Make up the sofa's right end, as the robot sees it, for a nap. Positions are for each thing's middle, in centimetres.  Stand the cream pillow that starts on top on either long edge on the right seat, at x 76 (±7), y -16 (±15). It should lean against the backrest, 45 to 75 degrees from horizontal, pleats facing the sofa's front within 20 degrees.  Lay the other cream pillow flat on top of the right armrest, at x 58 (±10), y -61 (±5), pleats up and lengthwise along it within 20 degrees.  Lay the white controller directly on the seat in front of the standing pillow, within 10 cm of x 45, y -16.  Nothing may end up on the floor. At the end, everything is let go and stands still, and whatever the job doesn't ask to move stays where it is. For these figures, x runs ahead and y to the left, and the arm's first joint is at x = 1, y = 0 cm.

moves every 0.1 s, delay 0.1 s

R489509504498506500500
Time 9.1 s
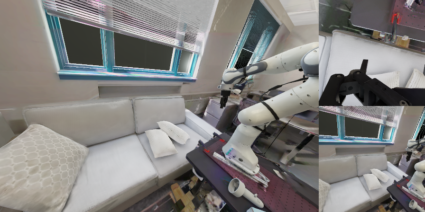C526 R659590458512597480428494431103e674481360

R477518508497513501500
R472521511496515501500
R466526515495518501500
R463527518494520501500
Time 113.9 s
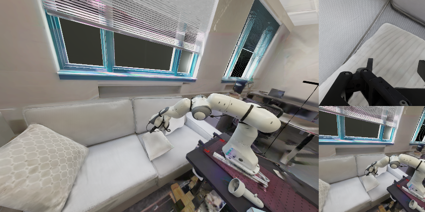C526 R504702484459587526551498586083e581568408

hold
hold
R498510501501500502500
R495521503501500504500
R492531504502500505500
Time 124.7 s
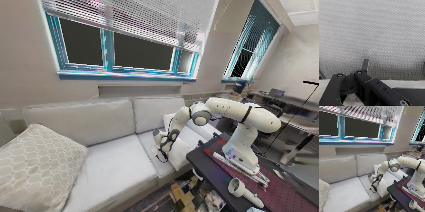C526 R548738434536593505459511591100e581577403

R500493512
R498493512503500501500
R497494512503499501500
R496494512503499501500
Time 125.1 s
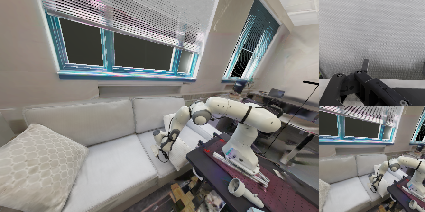C526 R549738434537593505460511591100e581576403

R497495511
R498496507
R499498503
hold
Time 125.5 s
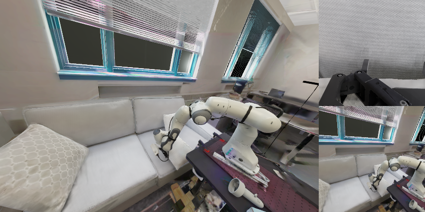C526 R549736437536593507459509591100e581575404

hold
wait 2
R512501506
R525501514500499501500
R532501517
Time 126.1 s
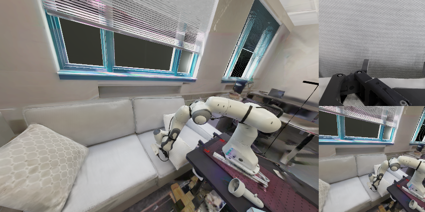C526 R550736437536593508459508591100e581575404

R539500521
R542499522499498501500
R538498520
R539497520498497500500
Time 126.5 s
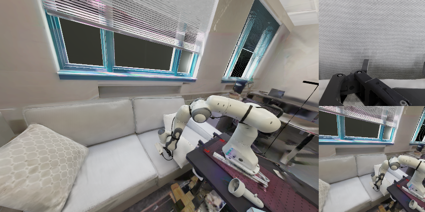C526 R560738444535593509459506591100e582573407

R540497520497497500500
R536496519497497500500
R537497521498497501500
R538497522498498501500
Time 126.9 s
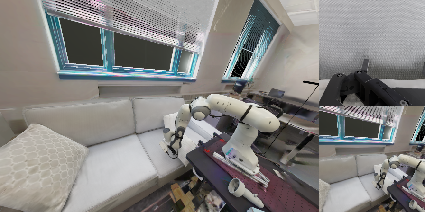C526 R572738450534593510458506591100e583570411

R536498521498498500500
R538498522498498500500
R538498523498497500500
R537498523498497500500
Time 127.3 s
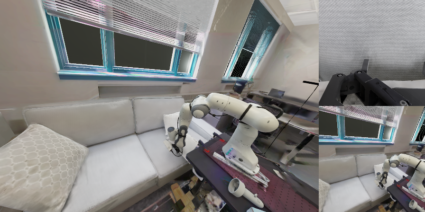C526 R583737456534593510458506590100e585569416

R538498524498497500500
R539499525498498501500
R537499525498498501500
R538499526498498501500
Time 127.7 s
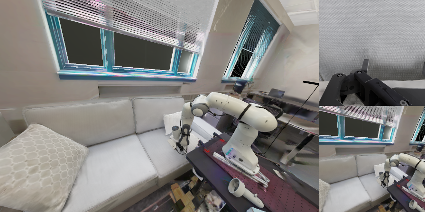C526 R595737463534593510457506590100e587569421

R538499526498497500500
R537500526498497500500
R537501526498497500500
R538502527498497501500
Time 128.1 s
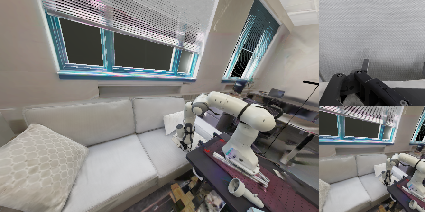C526 R608736470534593510457506590100e591569427

R537503526498497501500
R538504527498497501500
R539504528499497501500
R537505528499497501500
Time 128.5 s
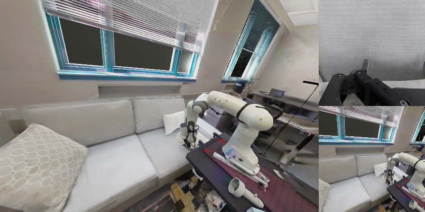C526 R619735477534594510456507590100e597569434

R538506528499497501500
R538508528499497501500
R536509526499496501500
R526510521499496501500
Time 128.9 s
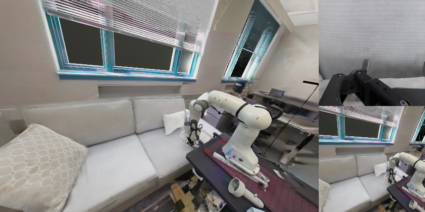C526 R631734484534594509456507590100e603569440

R521510519499496500500
R516511518499496500500
R514511518500496500500
R513512518500497501500
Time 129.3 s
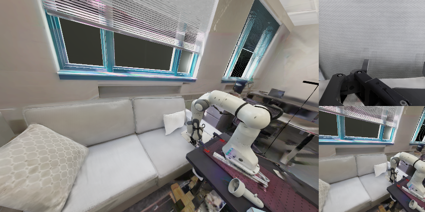C526 R639734487534594509456508589100e607569444

R512512518500497501500
R510513517500497501500
R509512516500496501500
R508512516500496501500
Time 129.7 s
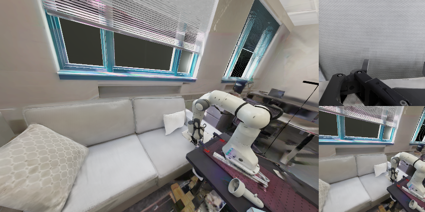C526 R642734489534594509456508590100e609569446

R508513515500496501500
R507513515500496500500
R504513514500496500500
R502513512500497500500
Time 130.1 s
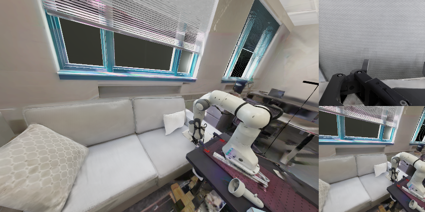C526 R645734491534594509456508589100e611570447

R500512511500497501500
R500512510500497501500
R500512510500497501500e504514500
R499511510
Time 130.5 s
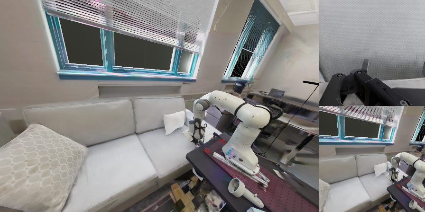C526 R645734491534594509455508589100e612570447

R498509508
R495506505
R494503502
R495500500
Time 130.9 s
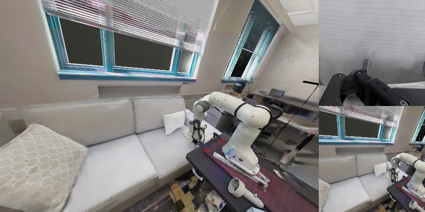C526 R646737494534594510453508588100e613573447

R497499499
R499498498
R500498498
R500498498
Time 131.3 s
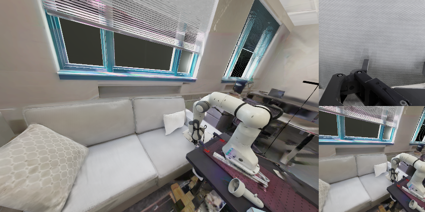C526 R645738494533594510453507588100e613574447

R500498498
R501498498
R501497499
R501497499
R501497499
R501497498
R500497498
R500497499
R500497499
R499498500
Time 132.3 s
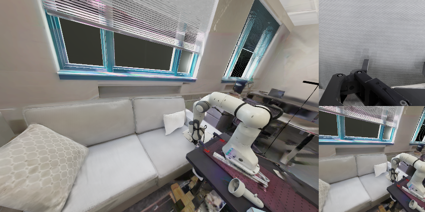C526 R645737494533594510453507588100e613574447

hold
hold
hold
hold
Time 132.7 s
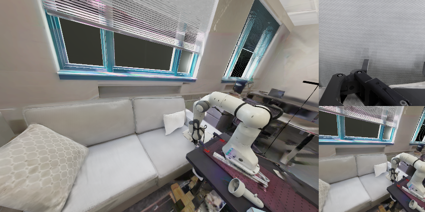C526 R645737494533594510453507588100e613572447

hold
R494480499498499503500
R487460499495499507500
R495443499493498511500
R506431500492498513500
R522451504493497510500
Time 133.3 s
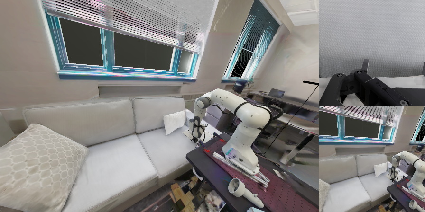C526 R642729494527596507452507587100e616564450

R531475507494497507500
R525503504496497503500
R515524501498497500500
R511534500500497496500
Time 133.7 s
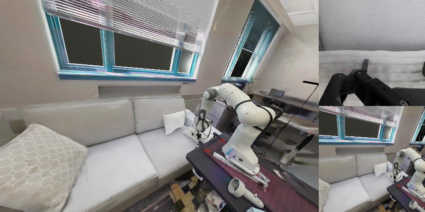C526 R648719496519598503450507586100e630552457

R511541502501496494500
R512543506503496492500
R514541510505497490500
R516538514506498490500
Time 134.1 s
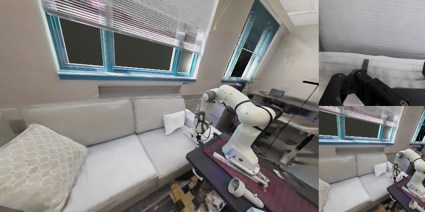C526 R647724494520598501447509584100e630556457

R516531515506499491500
R515527516507499492500
R513523516507499493500
R511521516507499493500
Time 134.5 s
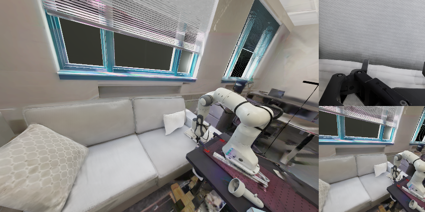C526 R649731494526596504446511583100e623565454

R510521516507499494500
R509521515507499494500
R508519515506499494500
R508516514506499495500
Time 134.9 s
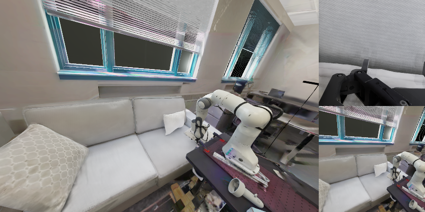C526 R650734494530595507446511583100e619569452

R507513514505499496500
R507510513504500497500
R507509513504500497500
R507508512504500498500
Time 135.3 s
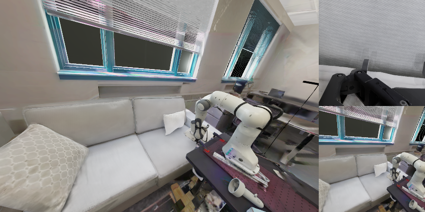C526 R650736495532595508445511583100e618572450

R507508512504500498500
R505508510503500498500
R503506507
R500504504
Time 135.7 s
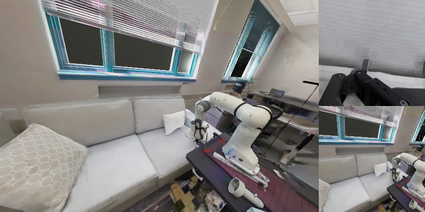C526 R652737497533594510446510583100e617574450

R500502501
hold
hold
hold
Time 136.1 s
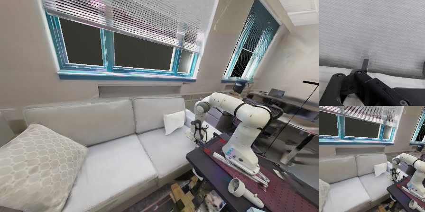C526 R652738498534593511445510583100e617576449

R508502509502498498500
R516503518505495497500
R523504526506494495500
R500500500500500500500
R500500500
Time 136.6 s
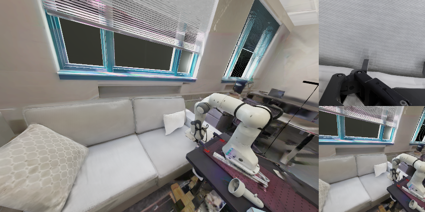C526 R654738501536592514444509582100e616577449

R494499492
R491499489
R488499487498501502500e498492501
R486499486497500503500
R485499485497500503500
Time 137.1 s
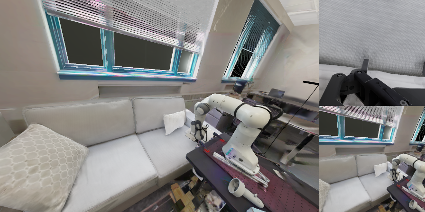C526 R655738502536592515444509582100e616578448

R500500500500500500500
hold
hold
hold
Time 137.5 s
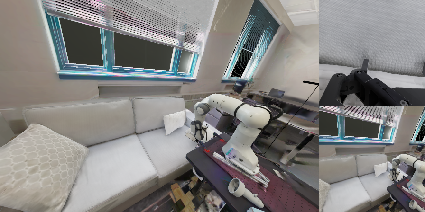C526 R655738503536592515444508582100e616578448

hold
R499500498
R497497497498498501500
R495493495497497502500
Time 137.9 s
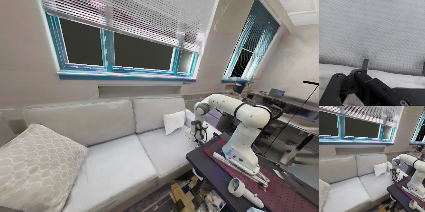C526 R655738503536592516444508582100e616578448

R493493494497498503500
R491493492497499503500
R489493491497499504500
R487493490496500504500
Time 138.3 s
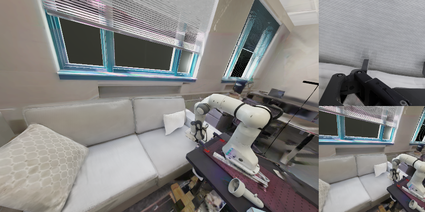C526 R654738503536592516441509580100e616578448

R487493490496500504500
R488493490496501504500
R490493490497501504500
R491493490497501504500
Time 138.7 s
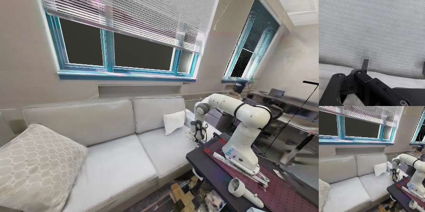C526 R653738502535592516440509580100e616578448

R492493490497501503500
R492493490497501503500
R493493491497501503500
R496493493497500502500
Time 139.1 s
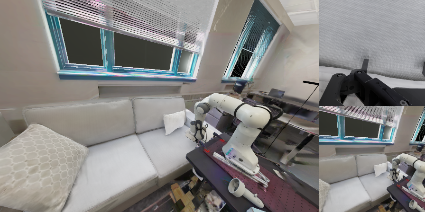C526 R652738501534593515441509580100e617577449

R499493495
R501494497
R501495498
R501498499
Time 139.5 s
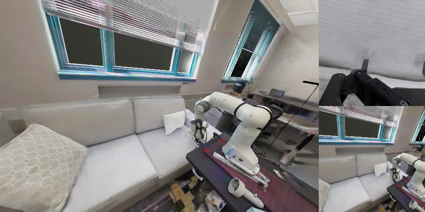C526 R651736500532594513441509580100e618574450

hold
hold
hold
hold
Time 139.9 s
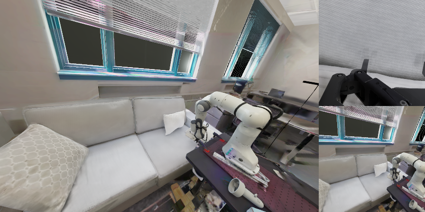C526 R651736500532594512441510580100e618573450

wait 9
R501504501
R501506501
R500509502
R500510502501501500500
R500511503
R500512503
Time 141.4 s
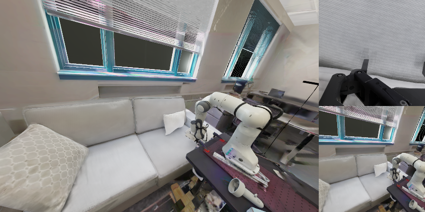C526 R651737499532594512440510580100e618575450

R500512503
R500512503
R500500500500500500500
hold
